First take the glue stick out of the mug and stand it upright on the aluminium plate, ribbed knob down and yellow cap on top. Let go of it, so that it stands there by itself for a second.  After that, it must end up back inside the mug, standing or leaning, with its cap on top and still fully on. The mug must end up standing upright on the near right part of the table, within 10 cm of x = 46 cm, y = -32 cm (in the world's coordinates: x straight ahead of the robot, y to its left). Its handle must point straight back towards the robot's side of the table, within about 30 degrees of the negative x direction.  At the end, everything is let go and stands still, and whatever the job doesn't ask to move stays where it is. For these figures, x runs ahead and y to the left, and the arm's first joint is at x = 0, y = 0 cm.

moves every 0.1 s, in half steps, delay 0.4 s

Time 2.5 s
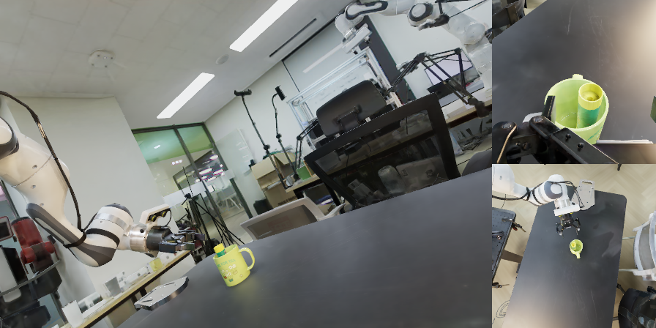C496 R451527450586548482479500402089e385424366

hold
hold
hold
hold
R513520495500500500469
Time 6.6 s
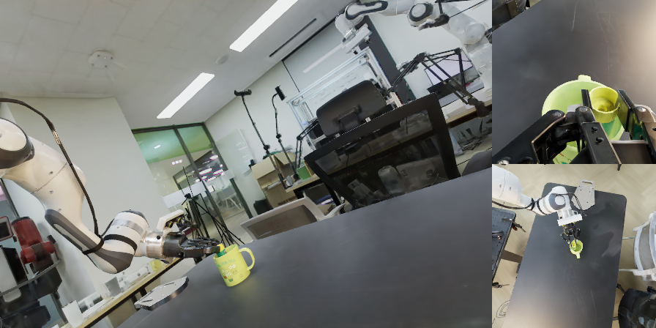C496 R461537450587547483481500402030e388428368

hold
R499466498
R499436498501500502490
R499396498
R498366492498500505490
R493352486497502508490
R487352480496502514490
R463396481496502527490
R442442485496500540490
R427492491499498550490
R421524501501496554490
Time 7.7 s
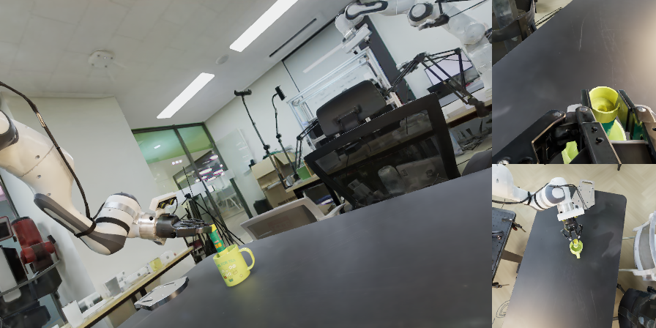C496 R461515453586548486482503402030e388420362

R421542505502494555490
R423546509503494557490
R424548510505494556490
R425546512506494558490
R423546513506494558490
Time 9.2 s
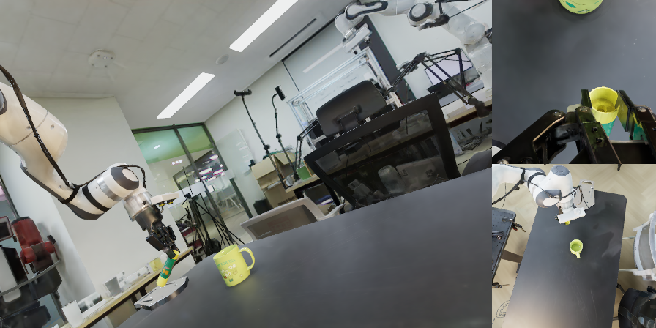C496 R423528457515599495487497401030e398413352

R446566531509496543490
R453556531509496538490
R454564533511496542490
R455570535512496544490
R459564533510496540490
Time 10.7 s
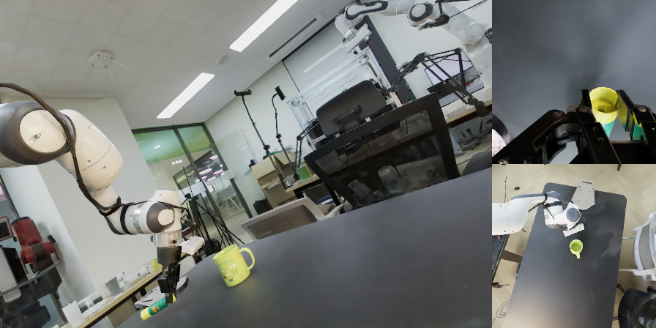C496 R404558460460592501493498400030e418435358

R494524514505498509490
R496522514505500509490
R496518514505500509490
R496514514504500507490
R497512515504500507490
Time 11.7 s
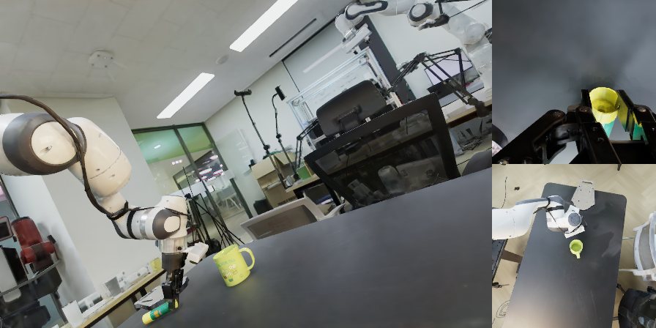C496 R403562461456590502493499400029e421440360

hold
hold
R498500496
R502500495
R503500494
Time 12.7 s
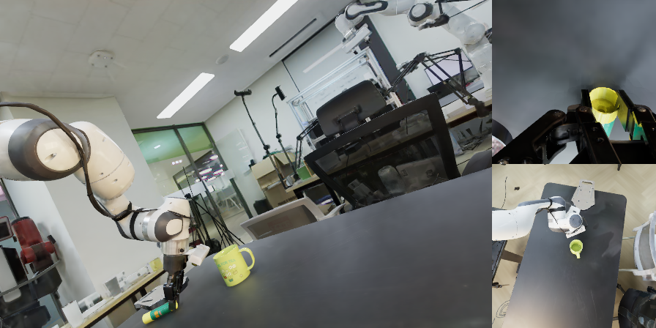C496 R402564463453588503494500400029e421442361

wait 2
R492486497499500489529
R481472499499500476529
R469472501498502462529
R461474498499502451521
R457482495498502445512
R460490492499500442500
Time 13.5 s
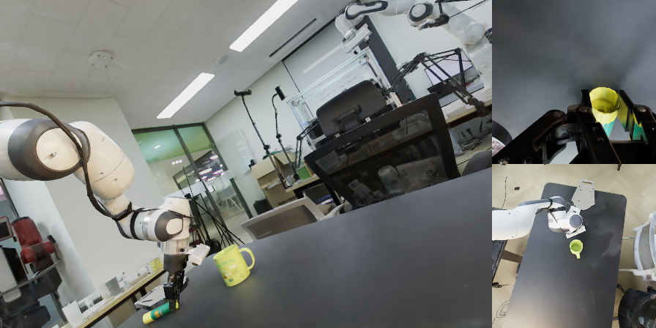C496 R402563463454589503494500400033e419441361

R465494489499502442500
R468496490500502444500
R469496492501502445500
R469498493503502446500
R468498494503500446500
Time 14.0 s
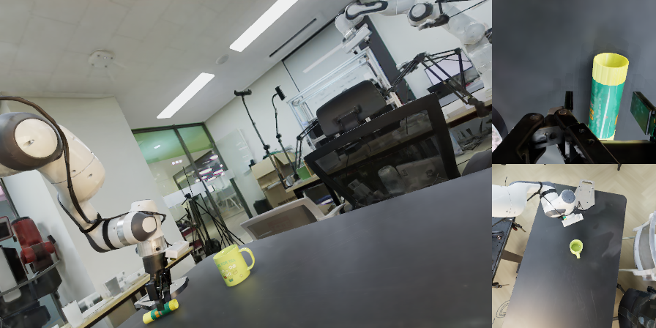C496 R394560465481598499494498400058e405432365

R467500493503500449500
R477502490501500463500
R482504491498502467500
R490506494499502469500
R492508497499502469500
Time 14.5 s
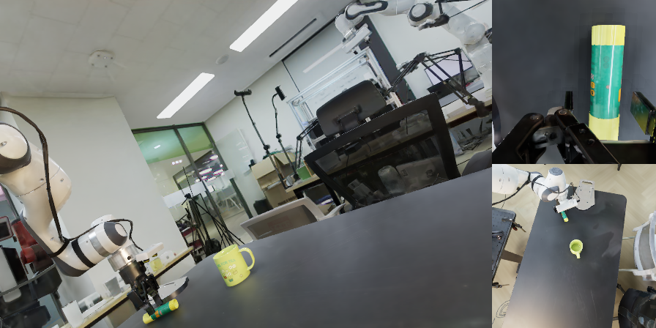C496 R386560465519598498494499400058e384428369

R489512501501500477500
R486520503500500479500
R488526504500500479500
R491532505500500479500
R489534506500500479500
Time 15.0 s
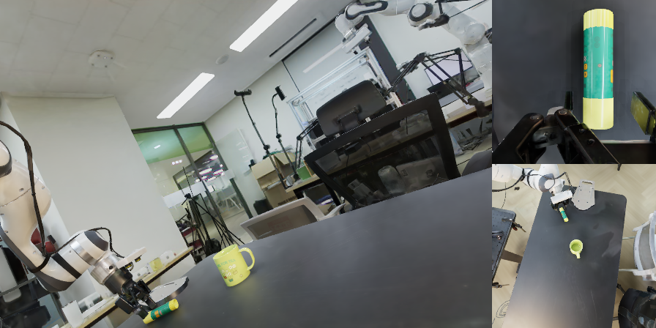C496 R383559464536593497494499400058e374428370

R489532506501500484500
R494528505501500488500
R498524505501500493500
R502520504
R502518504
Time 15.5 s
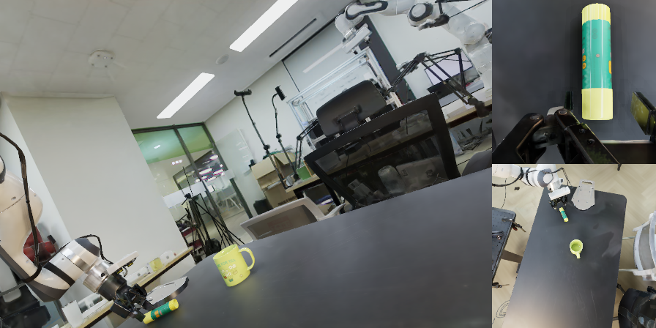C496 R381560464547588496494499400058e368431371

R499518503
R497518499
R496516500
R493508499
R494502501
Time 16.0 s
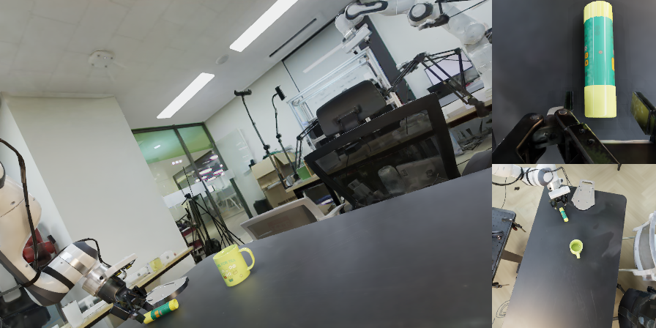C496 R381561464550586497494500400058e366433372

R496498500
hold
hold
R503498496
R503498496
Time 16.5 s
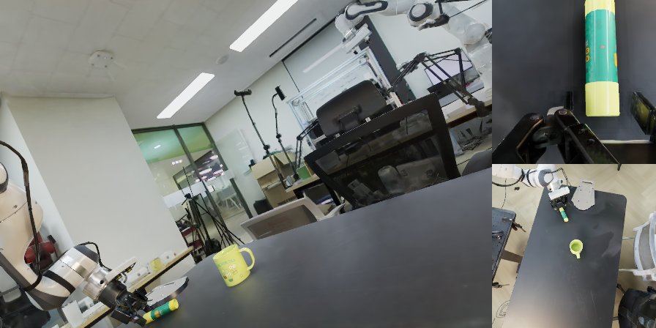C496 R380563464551586497494500400058e366435373

hold
hold
hold
hold
hold
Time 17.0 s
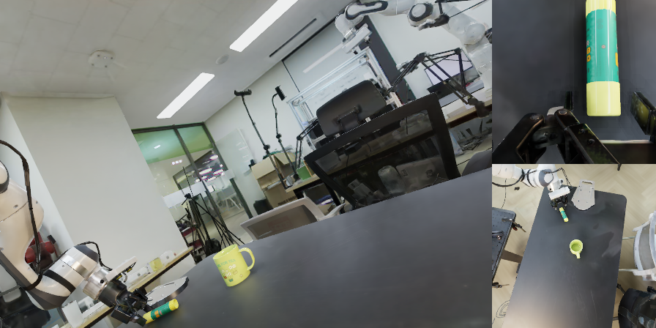C496 R380563465550586497493500400058e366435373

R501498497500500500460
R501498497500500500460
R501498497500500500460
R501498497500500500460
R501498497500500500465
R501498497500500500470
R501498497500500500470
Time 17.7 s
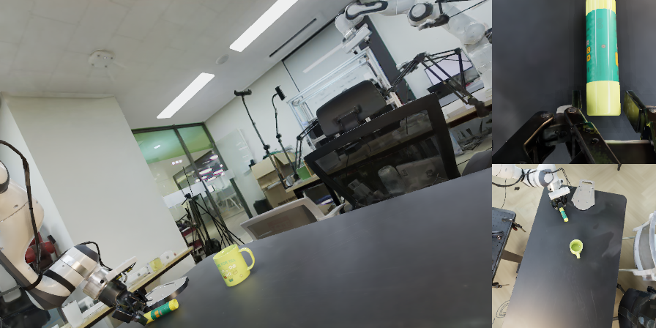C496 R380563465550586497494500400035e366435373

R501498497500500500470
hold
hold
hold
hold
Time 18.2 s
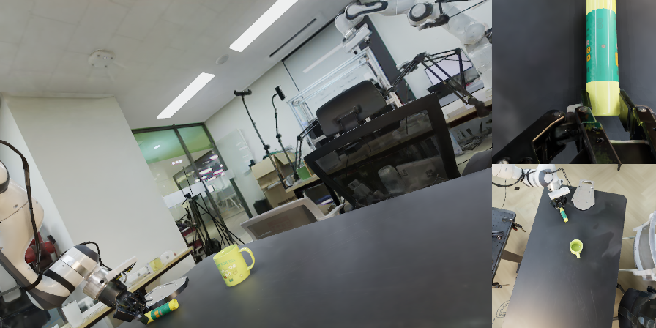C496 R380563464550586497494500400030e366434373

R501472506501506511490
R501444511502512521490
R499420516504518534490
R500406521507522544490
R500414525509524547490
R499430528510524549490
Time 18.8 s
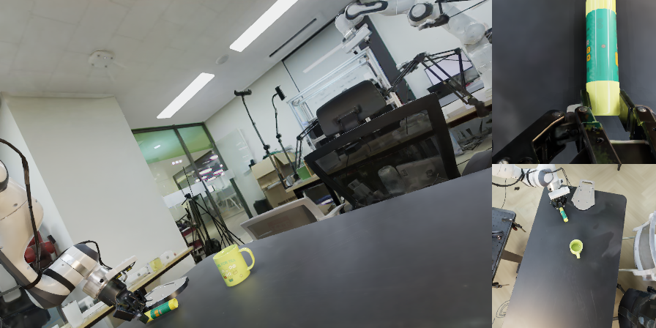C496 R380562465549587497492500400030e368433372

R494448532513522550490
R493462538515522551490
R492468545519522549490
R493470551521522548490
R494468553522522547490
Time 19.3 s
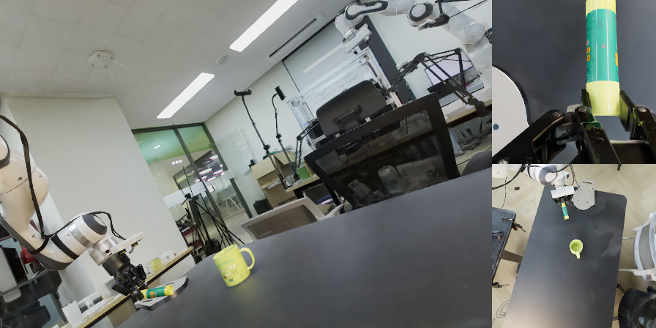C496 R382545469526596496476502403030e378425367

R494468557523522549490
R497470558525522548490
R500472561527524547490
R501480563528524544490
R502486564529524543490
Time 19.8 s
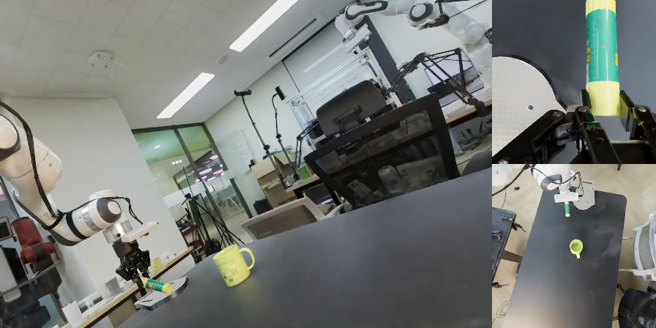C496 R383537477495600506458503409030e389422364

R503494566532524544490
R504498568534526543490
R509502570533526541490
R512502570535526540490
R513504572537528540490
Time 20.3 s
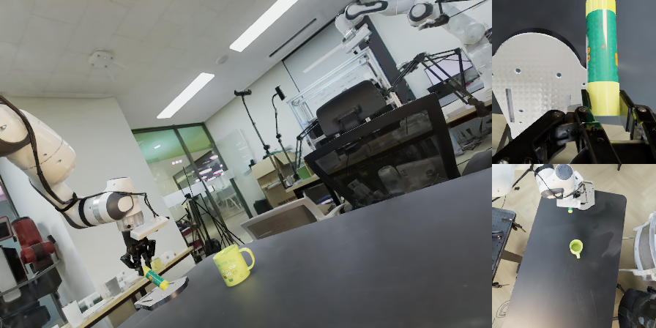C496 R383531485473594521445503417030e397423362

R516506573537528540490
R519508571537528540490
R522508572537530537490
R523512556528524528490
R524524546524520524490
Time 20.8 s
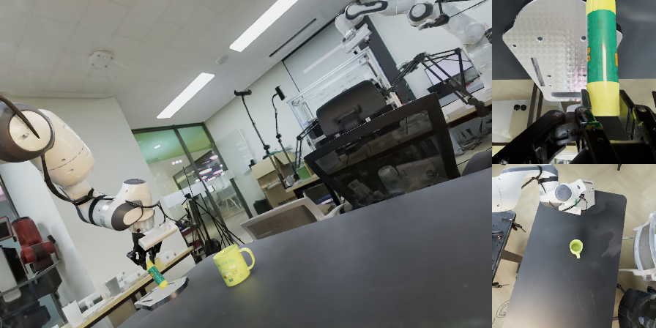C496 R383528495457579544432503427030e408429361

R523532540520518521490
R523534540519518519490
R524536537518518518490
R526536536515516515490
R527536529511514512490
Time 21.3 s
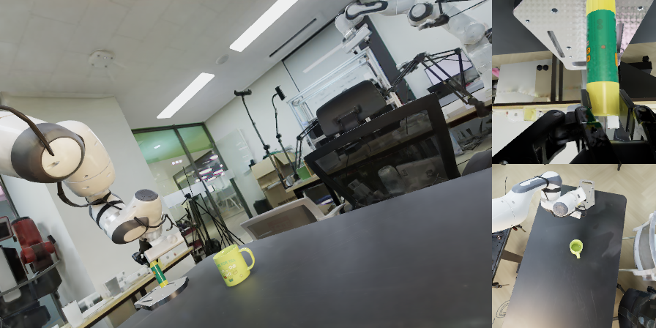C496 R384528502451562561423502436030e419440360

R526536525508512507490
R526536520507510505490
R525534518505510504490
R524530517504508503490
R526526516504508503490
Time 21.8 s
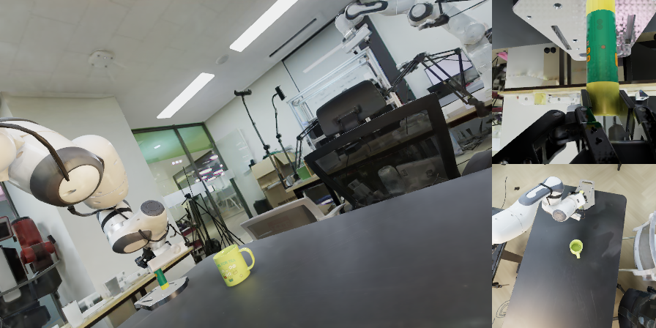C496 R384532506449553568420500441030e425450360

R525524514503508501490
R524522515503508501490
R523522513503508501490
R523524513503508501490
R519522510501506502490
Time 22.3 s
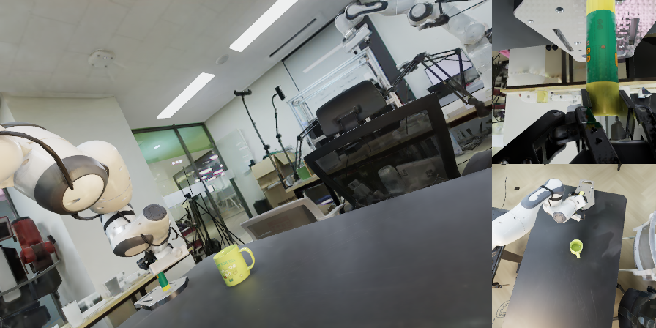C496 R384533506449551569419500441030e426453360

R514516509
R505508506
R502504504
R498504501
R497504499
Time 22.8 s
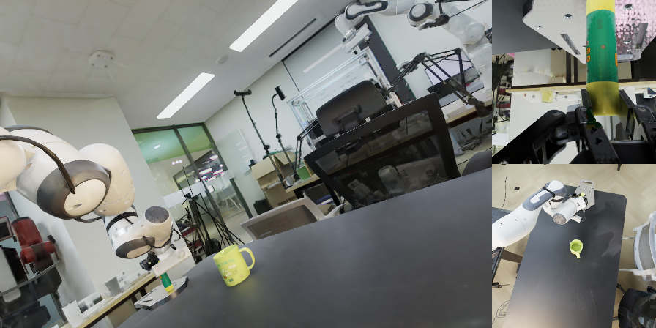C496 R386535507451551571418500443030e426455361

R497504499
R499504498
R499504498
R501504497
R501504497
R501504497
R501504497
R501502497499500498530
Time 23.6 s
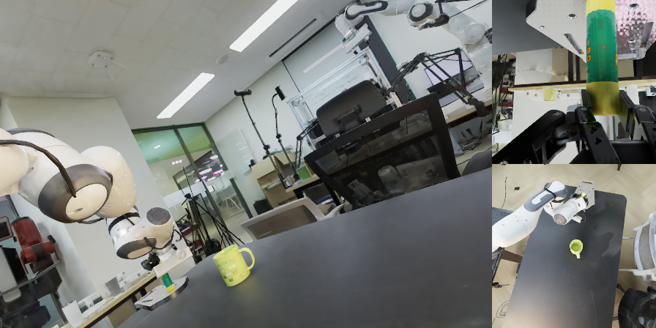C496 R387535508451550572417500444030e426457361

R501500497499500498530
R501500497490504494530
R502496499482510491523
R501486502472516485513
R500474504466520482500
R498466505462522479500
R496464502462524479500
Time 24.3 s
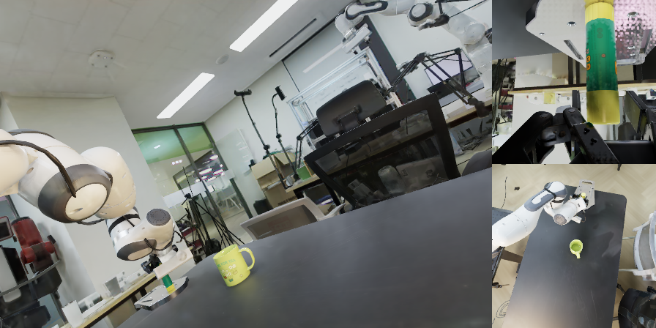C496 R387538508452552571417499444051e424455362

R498468496459522483500
R500480491458524484500
R503494485459522486500
R504508482459520486500
R503520480469514492500
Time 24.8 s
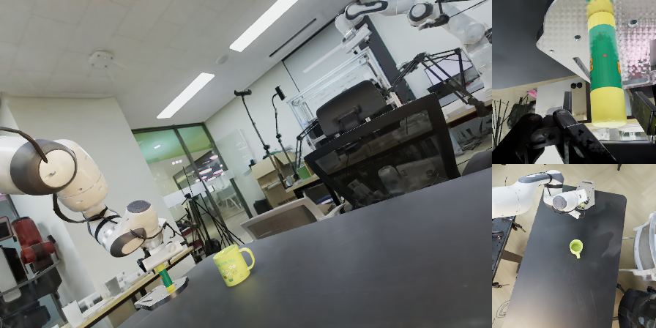C496 R387537510469571563411501455060e405441369

R506528481478508496500
R508532480486504498500
R509534477488502502500
R505534479488502502500
R500532479488500504500
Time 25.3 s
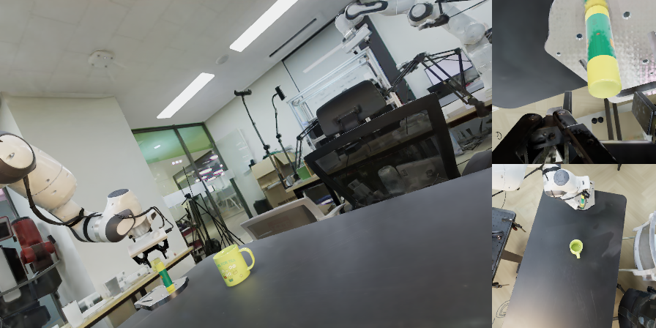C496 R386531511483584552406502466060e385433372

R499528485492500502500
R500520491
R499512494
R496504497
R496498500
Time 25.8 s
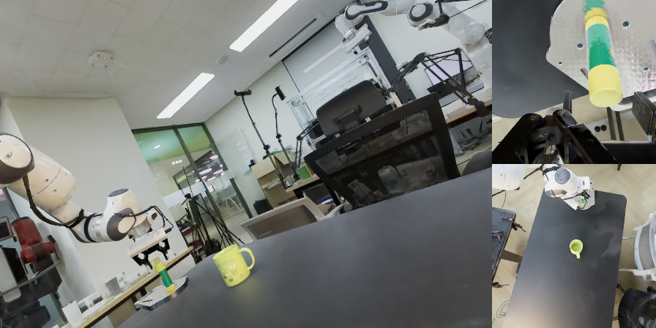C496 R387533509484586548405501467060e384433372

R496496500
R497496499
hold
hold
hold
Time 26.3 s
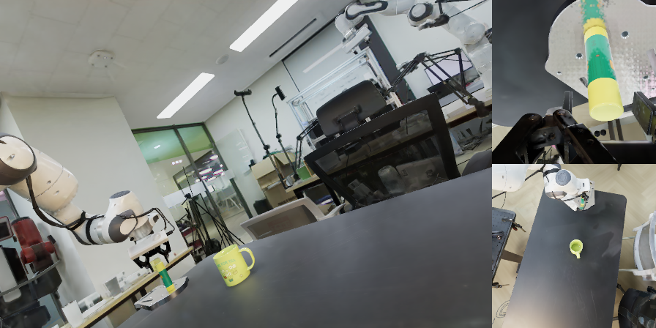C496 R387536508484587547405500468060e385434372

R500498500500500500460
R500498500500500500460
R500498500500500500460
R500498500500500500460
R500498500500500500463
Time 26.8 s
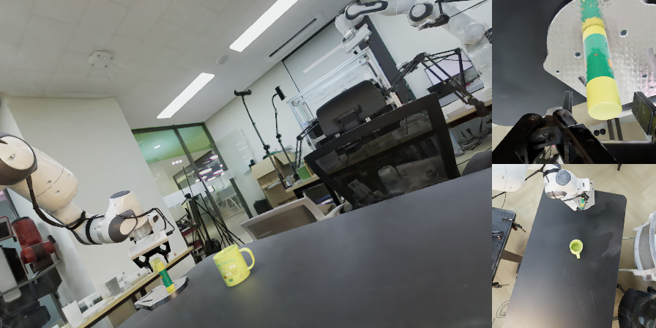C496 R387536508484587547405500468059e385434372

R500498500500500500470
R502498499500500500470
R502498499500500500470
hold
hold
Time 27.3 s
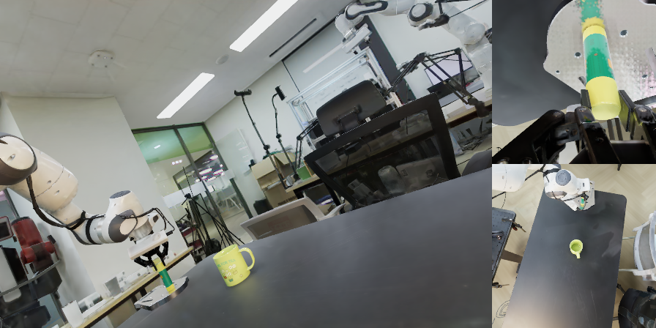C496 R387536508484587547405500468030e385434372

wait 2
R503468496
R506436495
R526426477500504500490
R548430459498506501490
R559448444497508499490
R567466433496510500490
R567478429496510500490
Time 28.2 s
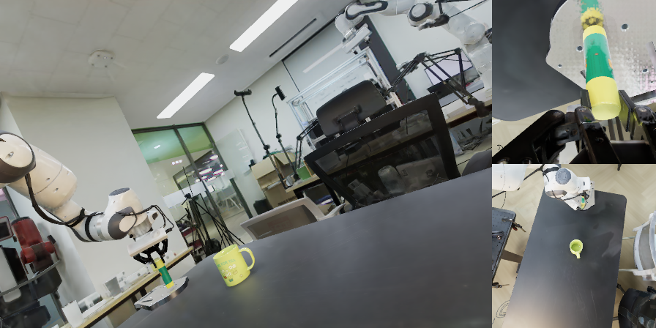C496 R388531509484586548405500468030e385432371

R565484430496510502490
R566484432498510501490
R567482433501510502490
R566480436503508501490
R567478438503508501490
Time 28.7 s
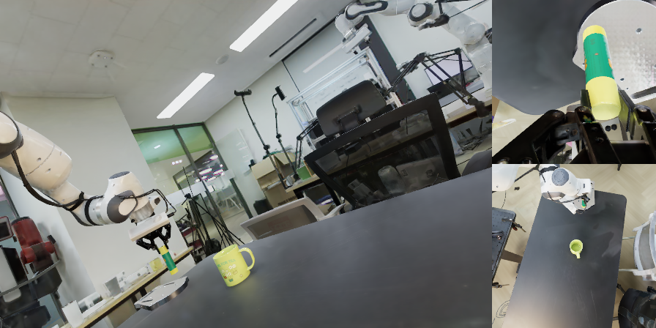C496 R401522502487587548404501473030e389423364

R567476438504510500490
R566478441504510500490
R566478441504510500490
R569478441504510500490
R568478444504510500490
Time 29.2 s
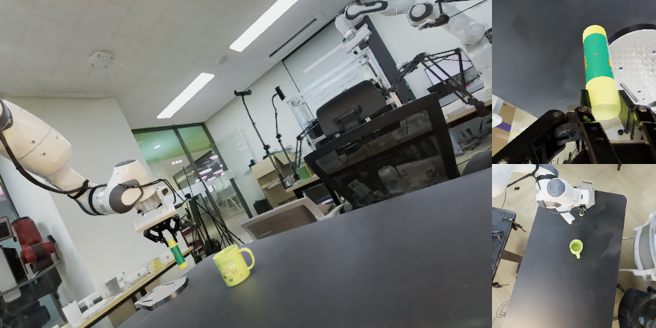C496 R415519490490588547402500479030e393416358

R570480443504510500490
R570482443504510500490
R569482446504510500490
R569484446504508500490
R570486445504508500490
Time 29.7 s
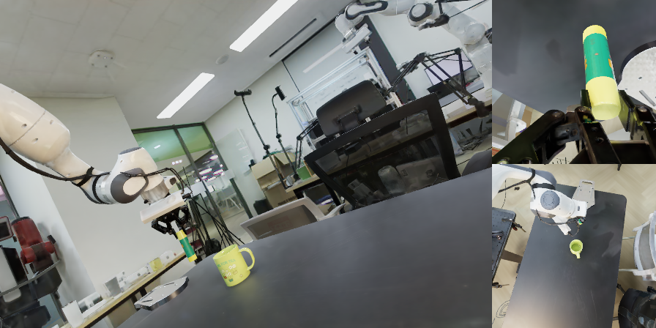C496 R431515479493588547401500486030e397410350

R569488446504508500490
R568490444504508500490
R565490448503506501490
R558492451
R544492463503504501490
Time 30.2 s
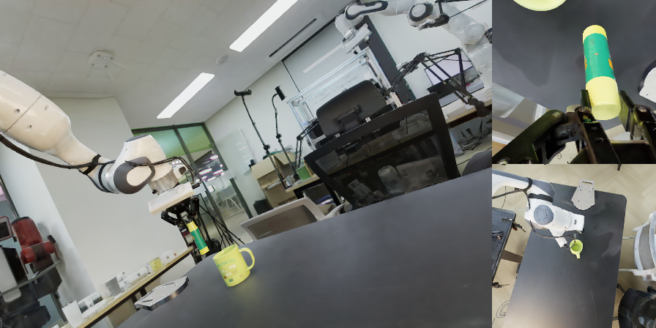C496 R444513469496588548400500492030e399407345

R534494471
R524494476
R519494481
R518494482504502503490
R515494485
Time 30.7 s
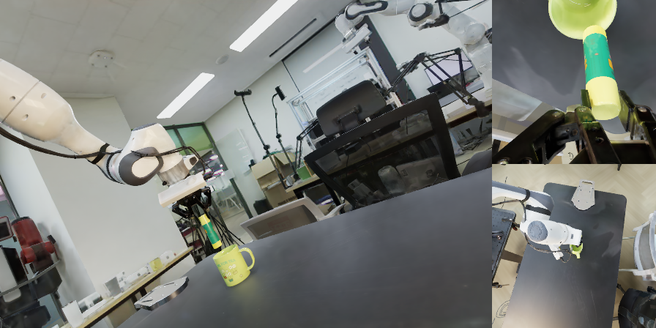C496 R458512460499588548400501496030e402405341

R513496486
R512496489
R511496490
R511494490
R505494493
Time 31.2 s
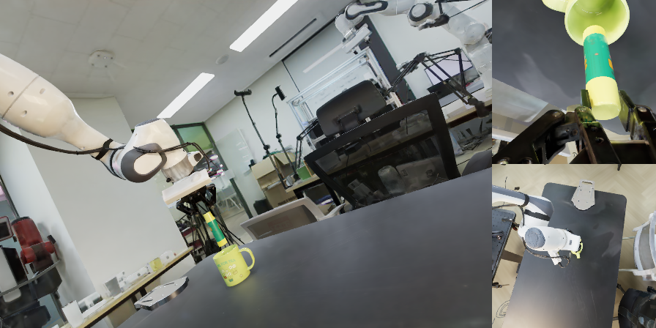C496 R463512456500587549400501498030e403405339

R503494496
R497494499
R496494500
R496494500
R497494499
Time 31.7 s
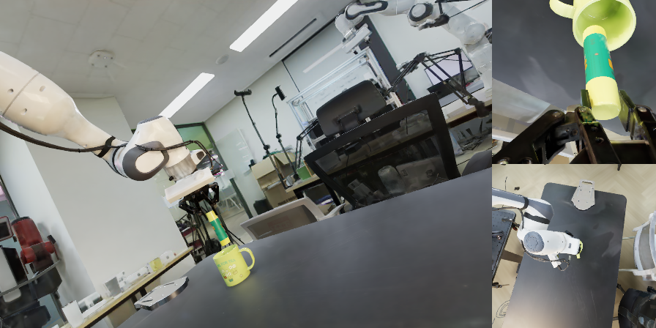C496 R465512454500587548400501498030e404405338

R499496498
hold
hold
hold
hold
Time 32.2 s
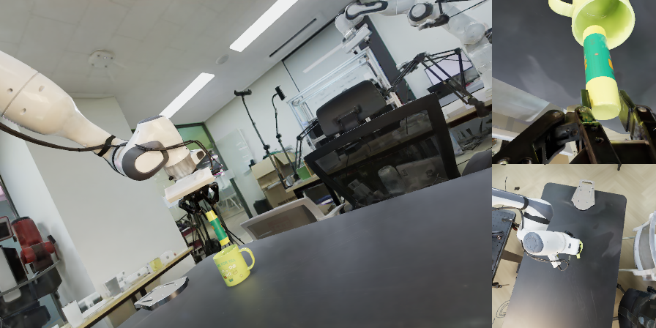C496 R465512455499587549400500498030e404405338

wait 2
R501528502
R502554504
R505582504
R509598509
R515598510
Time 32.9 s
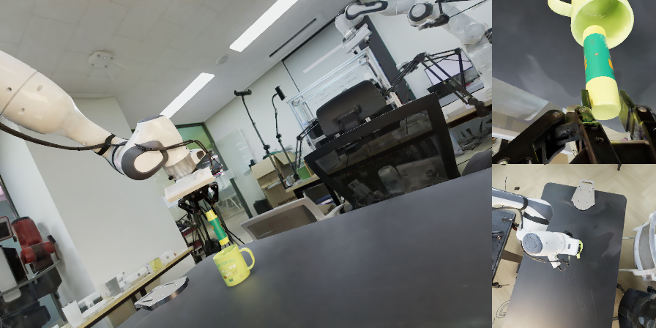C496 R464512454499587550400500497030e404405338

R516572514
R516560514
R516548518503504496490
R516542518503504496490
R517540520503504496490
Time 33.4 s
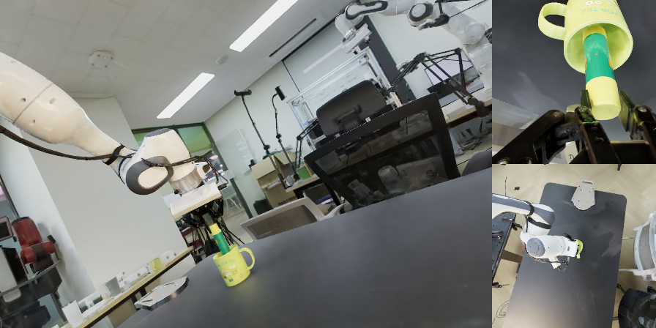C496 R463526452496587548400498496030e408408341

R517538520504504495490
R520534521504504495490
R520532521504502495490
R520530521504502495490
R520530521504502495490
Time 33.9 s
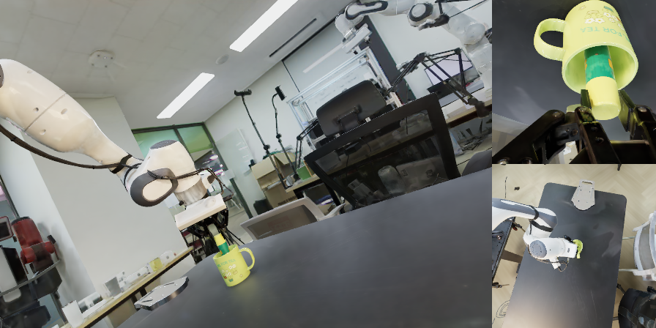C496 R462532452496588548400498497030e410411343

R519528519503504496490
R519522519503504496490
R517518520503504496490
R517514520504504495490
R517512520503504494490
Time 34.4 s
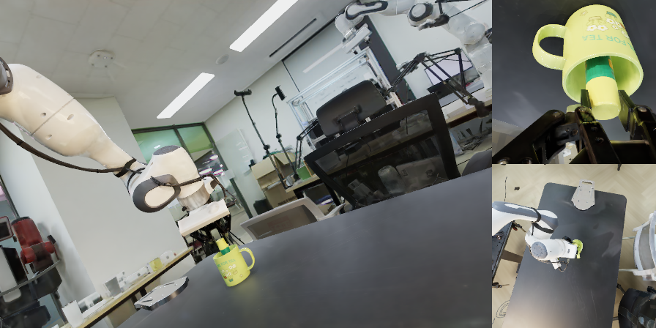C496 R462536452496587548400498497030e412413344

R516512518502502495490
R516512518
R515512515
R511510512
R505506509
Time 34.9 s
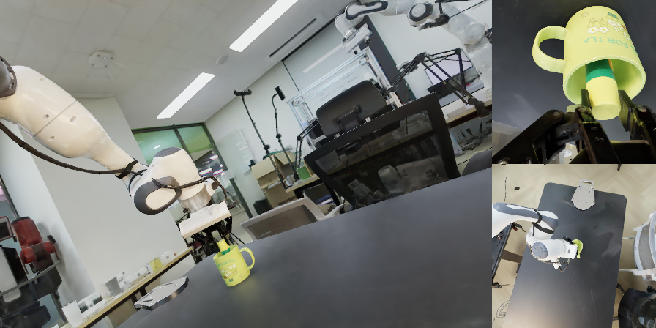C496 R463537453497587549400498497030e413414345

R502502504
hold
R500498496
R502498495
R501498493
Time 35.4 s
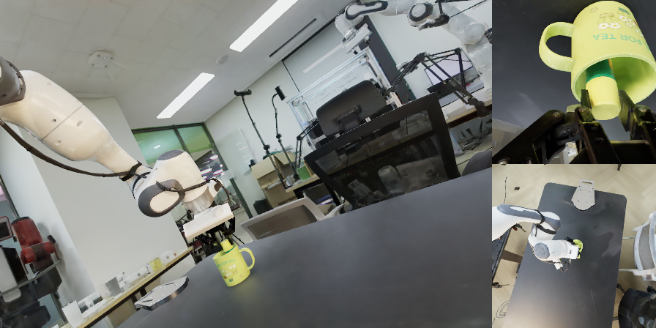C496 R465539455498587550400499498030e414416346

R499498494
R498498496
R498496496
R496496497
R498496496
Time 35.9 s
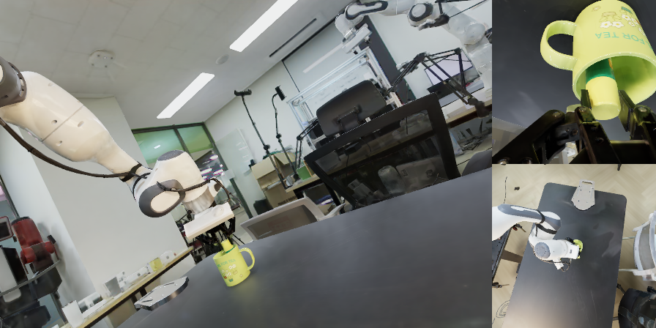C496 R465539455499587549400500497030e414417347

R498496496501502502514
R498496496501502502514
R496498497501500502514
R495498496501500502508
R495500496
R495502496
R495502496
